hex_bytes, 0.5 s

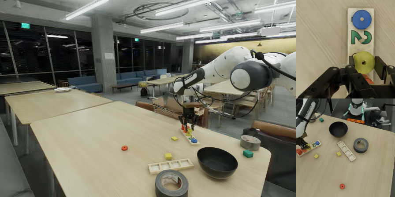R 269 451 867, 4 95 -31, -99 0 -13, 36. Camera 508, 0 26 96, 100 1 0

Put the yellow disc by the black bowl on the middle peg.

82580C85680D82A7EBC1F
